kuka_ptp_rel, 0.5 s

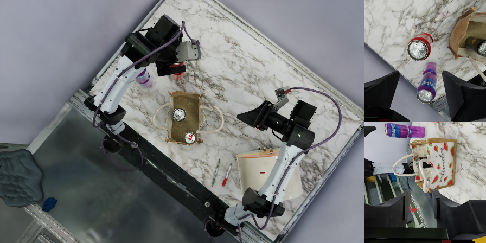R joints 13 120 126 -78 -58 5, 365 -70 268, -4 87 -50, 28 -47 -84, 41. L joints -4 105 132 -92 13 41, 358 268 307, 39 -25 -89, -71 -69 -12, 82. Camera 155 47 1204, 6 5 -100, 62 -78 0

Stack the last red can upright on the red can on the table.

END
